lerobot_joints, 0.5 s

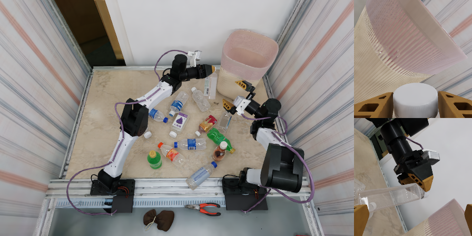R joints -12 76 31 52 -58 -48, 355 -237 273, 69 72 5, 40 -45 80, 90. L joints -34 143 127 9 36 -43, 516 -166 247, 33 -94 -12, -62 -31 72, 38. Camera -166 0 962, 49 0 -87, -1 -100 -1
{"right_j1.pos": -12.1, "right_j2.pos": 76.2, "right_j3.pos": 30.6, "right_j4.pos": 51.8, "right_j5.pos": -58.2, "right_j6.pos": -47.7, "right_grip.pos": 97, "left_j1.pos": -33.6, "left_j2.pos": 143.4, "left_j3.pos": 126.8, "left_j4.pos": 8.6, "left_j5.pos": 36.3, "left_j6.pos": -43.0, "left_grip.pos": 41}

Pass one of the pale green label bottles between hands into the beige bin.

{"right_j1.pos": -7.6, "right_j2.pos": 86.6, "right_j3.pos": 20.8, "right_j4.pos": 75.2, "right_j5.pos": -60.5, "right_j6.pos": -59.3, "right_grip.pos": 98, "left_j1.pos": -32.3, "left_j2.pos": 146.6, "left_j3.pos": 132.4, "left_j4.pos": -3.8, "left_j5.pos": 43.2, "left_j6.pos": -56.7, "left_grip.pos": 37}
